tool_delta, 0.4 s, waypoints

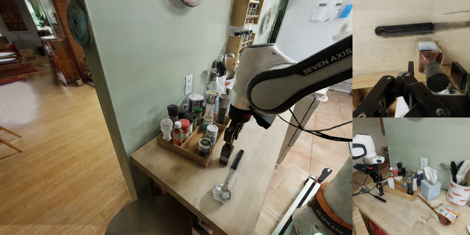R 219 407 431, -1 100 0, -66 0 -76, 57. Camera 533, 0 57 82, 100 0 0

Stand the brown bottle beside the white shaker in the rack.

R498502506500501500501
